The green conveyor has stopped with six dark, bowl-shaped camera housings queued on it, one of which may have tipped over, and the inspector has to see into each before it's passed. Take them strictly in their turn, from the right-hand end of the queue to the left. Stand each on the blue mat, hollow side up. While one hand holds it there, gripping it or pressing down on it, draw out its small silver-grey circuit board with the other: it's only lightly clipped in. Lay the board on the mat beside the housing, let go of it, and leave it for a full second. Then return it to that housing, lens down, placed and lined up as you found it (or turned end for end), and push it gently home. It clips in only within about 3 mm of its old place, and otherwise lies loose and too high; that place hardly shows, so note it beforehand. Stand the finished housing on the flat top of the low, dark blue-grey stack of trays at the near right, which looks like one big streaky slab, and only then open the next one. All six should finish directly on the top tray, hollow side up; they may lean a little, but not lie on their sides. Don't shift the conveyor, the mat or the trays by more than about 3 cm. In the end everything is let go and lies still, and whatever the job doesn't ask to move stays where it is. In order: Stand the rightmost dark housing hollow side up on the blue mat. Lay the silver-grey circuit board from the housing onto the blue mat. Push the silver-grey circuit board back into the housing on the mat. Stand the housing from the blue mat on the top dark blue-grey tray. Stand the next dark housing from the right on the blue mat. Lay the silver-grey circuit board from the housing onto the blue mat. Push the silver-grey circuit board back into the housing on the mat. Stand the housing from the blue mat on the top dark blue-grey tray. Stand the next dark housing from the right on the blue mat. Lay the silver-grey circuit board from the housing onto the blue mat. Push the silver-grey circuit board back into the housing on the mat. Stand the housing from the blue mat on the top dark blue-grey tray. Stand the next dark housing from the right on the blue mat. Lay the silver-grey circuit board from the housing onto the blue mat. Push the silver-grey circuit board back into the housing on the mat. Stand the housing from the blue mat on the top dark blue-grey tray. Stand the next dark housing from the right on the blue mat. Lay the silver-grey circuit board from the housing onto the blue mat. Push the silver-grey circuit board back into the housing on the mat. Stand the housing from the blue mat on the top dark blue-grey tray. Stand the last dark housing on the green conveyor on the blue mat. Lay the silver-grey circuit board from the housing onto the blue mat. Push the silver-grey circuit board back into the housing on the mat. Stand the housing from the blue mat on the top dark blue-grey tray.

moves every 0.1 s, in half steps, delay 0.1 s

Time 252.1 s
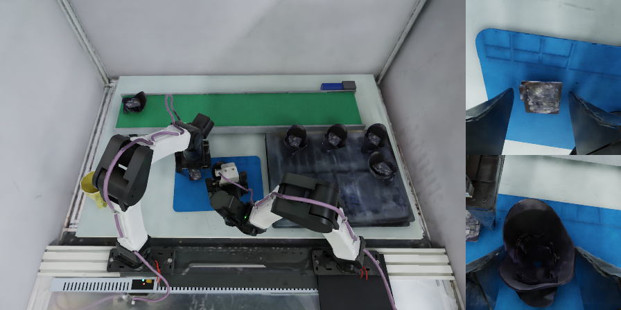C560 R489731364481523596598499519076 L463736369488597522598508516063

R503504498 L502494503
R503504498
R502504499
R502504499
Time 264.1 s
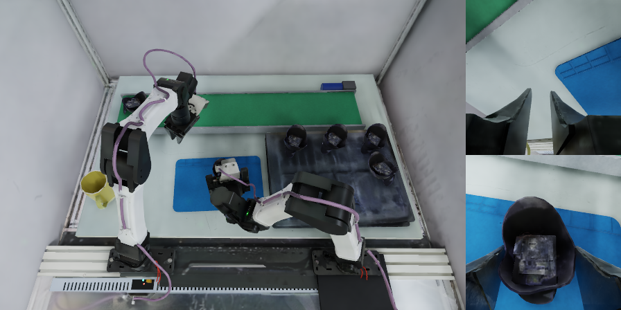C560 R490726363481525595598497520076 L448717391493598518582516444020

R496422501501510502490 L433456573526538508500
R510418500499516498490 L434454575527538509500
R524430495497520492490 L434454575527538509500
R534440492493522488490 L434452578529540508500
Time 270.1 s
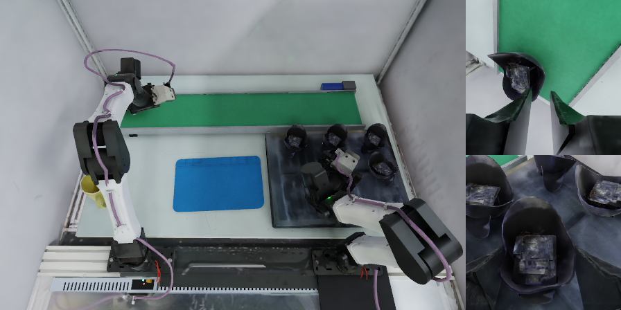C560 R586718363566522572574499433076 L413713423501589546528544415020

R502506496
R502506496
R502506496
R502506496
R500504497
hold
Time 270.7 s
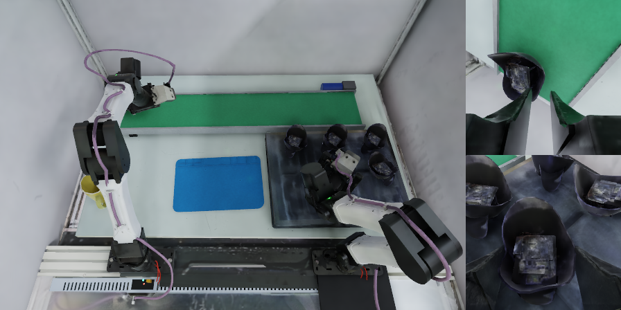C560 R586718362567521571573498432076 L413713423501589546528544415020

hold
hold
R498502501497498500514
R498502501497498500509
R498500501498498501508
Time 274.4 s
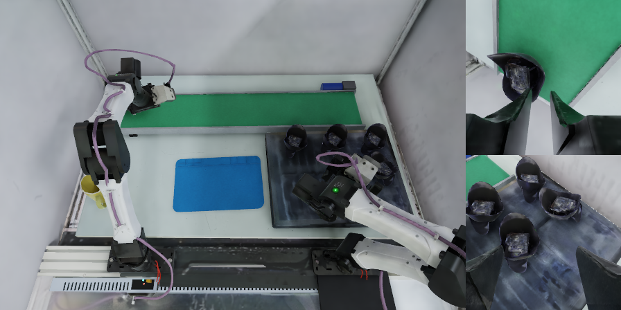C560 R585694345567522571573499432084 L413713423501589546528544415020

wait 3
L496516501
L491530504
L487544510
L484558515
L479566516
L479562518
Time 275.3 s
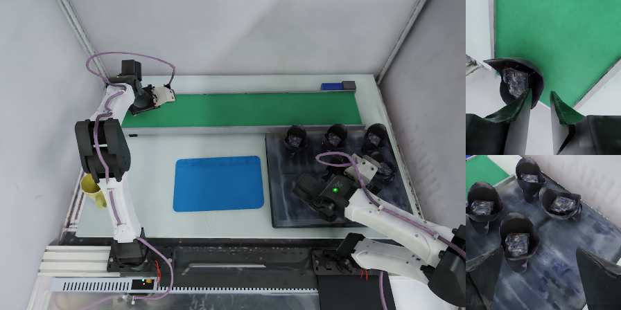C560 R585694345567522571573499432084 L411719425501589546528543415020

L485544514
L492526509
L496512505
L497508502
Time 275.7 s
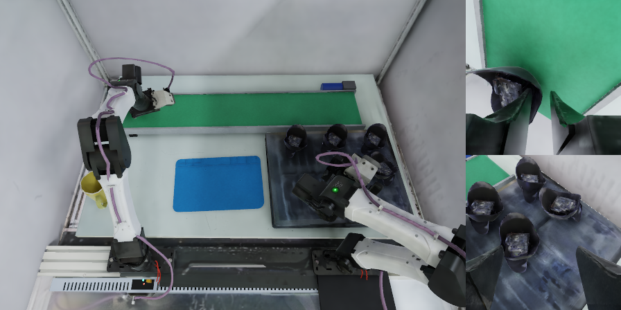C560 R585694345567522571573499432084 L409723426500589546529544415020

L497510500
L499510498
L500508497
L503502500500502500480
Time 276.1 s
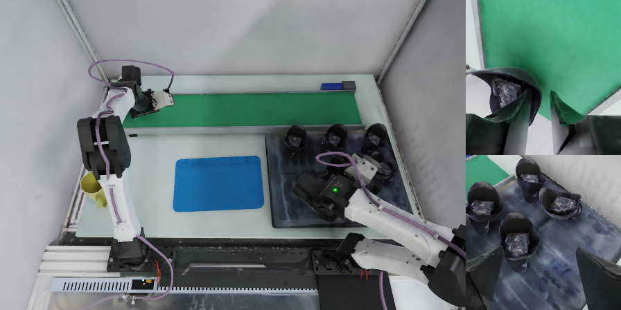C560 R585694345567522571573499432084 L409724426500589546528544415020

L504498502500500500480
L503498500500500500488
L503498500500500500495
L503498500500500500495
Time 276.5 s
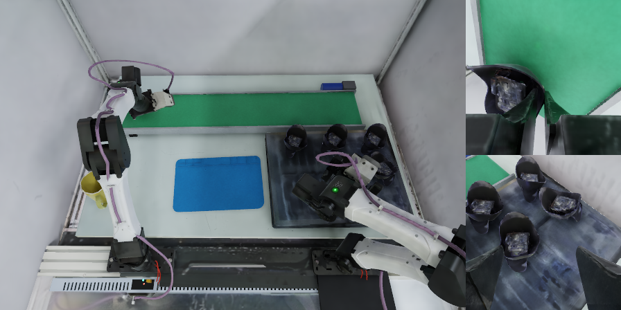C560 R585695345567522571573499432084 L409725426501589546528544415006

L503498500500500500495
L502484499
L502470499
L500456500
L501444502
L501450502
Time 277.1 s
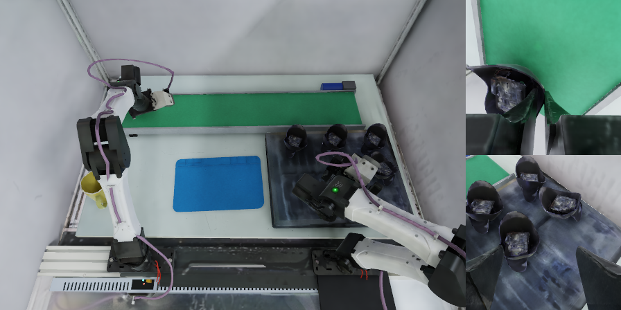C560 R585695345567522571573499432084 L409723426501589545528543414006

L502464499
L501478494
L502478496
L500476500
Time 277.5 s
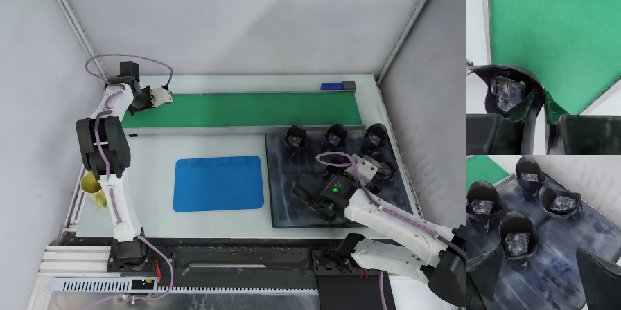C560 R585695345567522571573499432084 L409721426501589545528543414006

L501476502
L500476503
L500480503
L500484500
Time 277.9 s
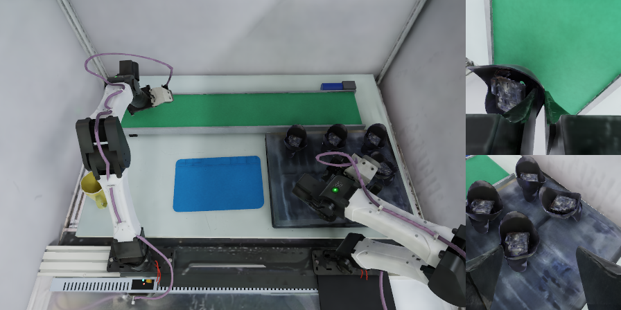C560 R585695345567522571573499432084 L409720426501589545528543414006

L500488500
L500488500
L498488501
L498488501
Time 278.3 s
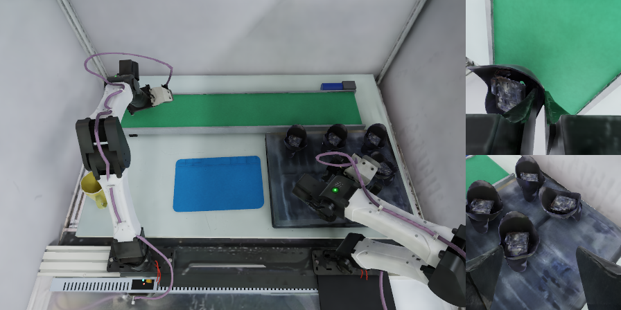C560 R585695345567522571573499432084 L409719426501589545528543414006

L498492501
L500496500
hold
hold
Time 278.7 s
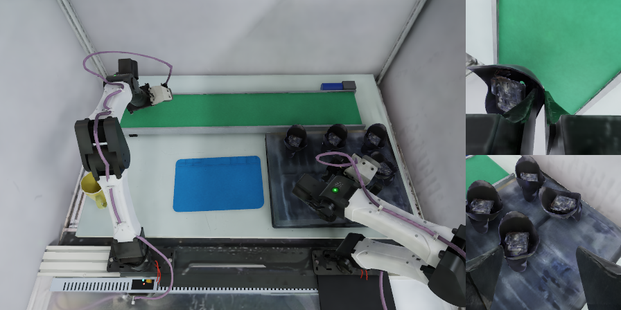C560 R585695345567522571573499432084 L409717426501589546528544414006

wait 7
L512492489500494500495
L526482478500490500495
L547482459500482500495
L569484448500478500495
L575492446498476501495
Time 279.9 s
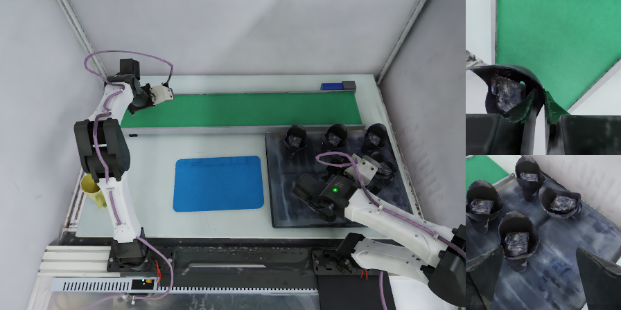C560 R585695345567522571573499432084 L412715423499589546531544416006

L573500447501472502495
L566506448501468502495
L562510443501466502495
L541504461501472502495
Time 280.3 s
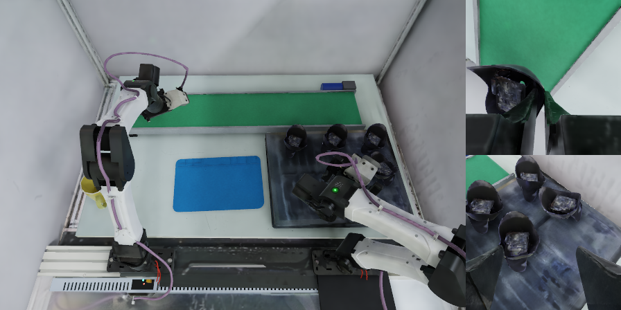C560 R585695345567522571573499432084 L425714414495590544538543418006

L544502462504472502495
L546502458502470503495
L558508444501468504495
L547506457500476503495
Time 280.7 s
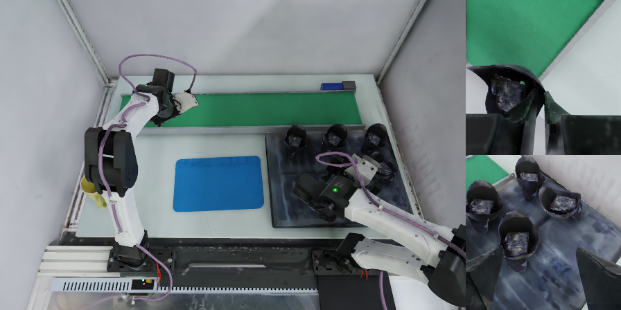C560 R585695345567522571573499432084 L433714408491589545547544423006

L545508451500474503495
L541508444498470504495
L549510433496468505495
L541510444495476506495
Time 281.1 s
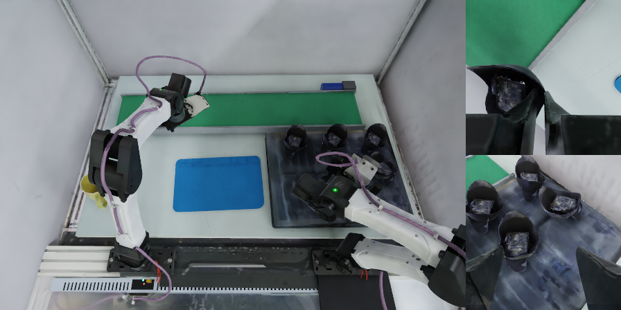C560 R585695345567522571573499432084 L443713402487588545554544429006

L542510443495474506495
L539510438495470506495
L548508431495466506495
L538508444498474507495
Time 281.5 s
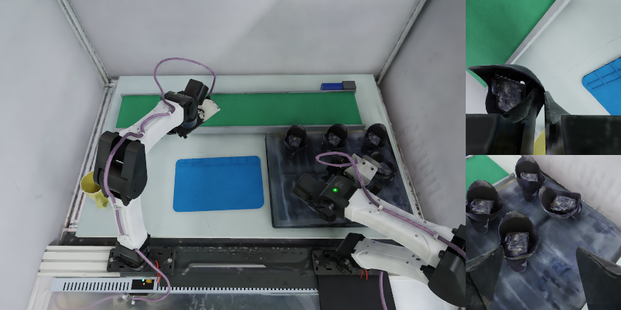C560 R585695345567522571573499432084 L452713395483589543561543434006

L539506445498474507495
L539504448499470508495
L550502440499468508495
L541504454499474508495
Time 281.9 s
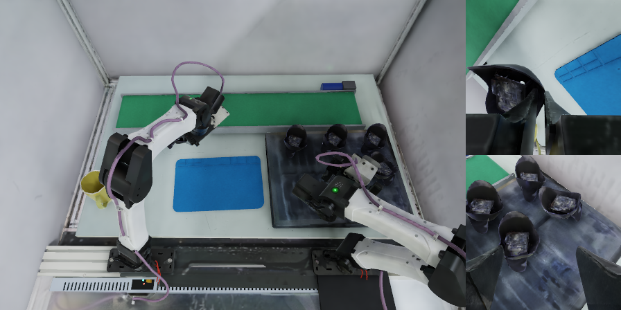C560 R585695345567522571573499432084 L460713387480589541567543440006

L541512451496474511495
L536522448492470513495
L547524439494468515495
L537522449494476515495
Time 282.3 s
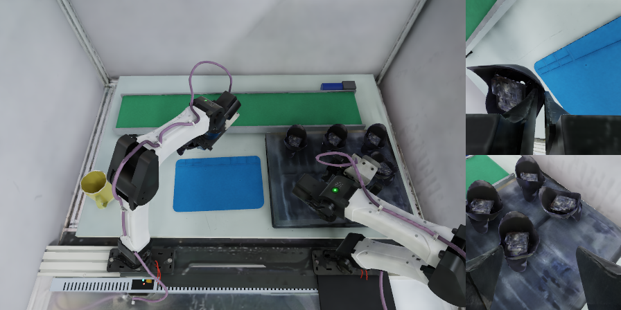C560 R585695345567522571573499432084 L470711380477589539574542447006

L537520447494474515495
L535518446495472514495
L544518442496468515495
L530520450495476516495
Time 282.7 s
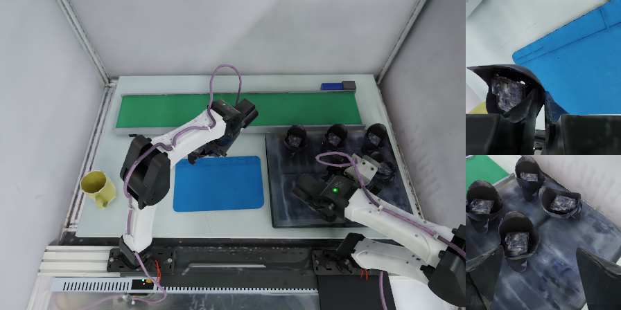C560 R585695345567522571573499432084 L480711374475590536579541455006

L530534447495476516495
L526546448493472518495
L536556445495470516495
L528572454495472516495
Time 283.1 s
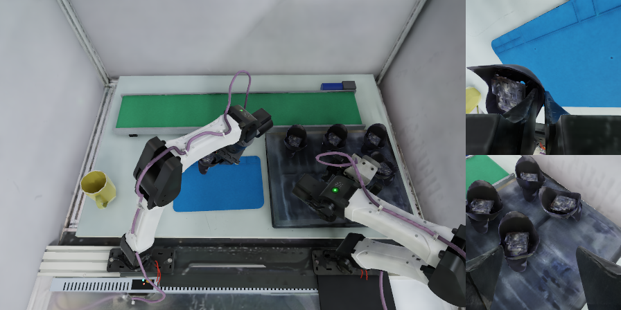C560 R585695345567522571573499432084 L488714367471590533584540463006

L511578464495474516495
L493576478496476515495
L487572482495480514495
L486566485495484514495
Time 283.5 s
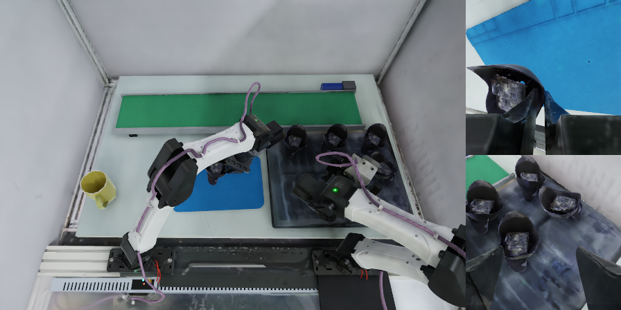C560 R585695345567522571573499432084 L493721363467589530586542472006

L486562488495488514495
L487558490495492514495
L484556489494494515495
L483554490492496513495
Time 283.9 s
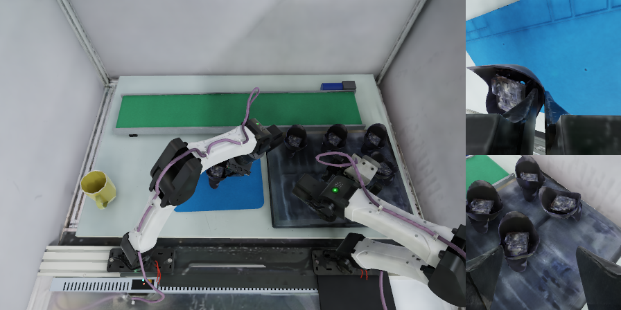C560 R585695345567522571573499432084 L493726362465589528588542477006

L483554490492498513495
L482552489492498513495
L482548489494498515495
L482544489494498515495
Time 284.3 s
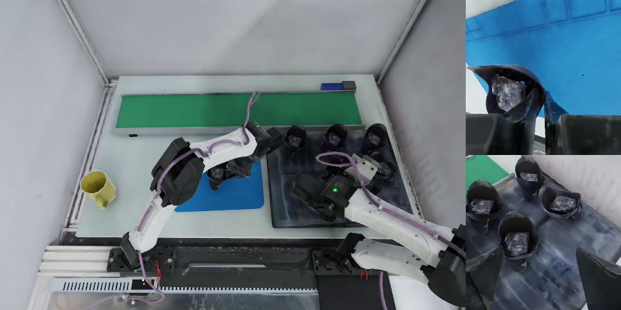C560 R585695345567522571573499432084 L493729362465590528588541477006

L482540489492498516495
L479536488492498516495
L479534488492498516495
L479532488494498515495
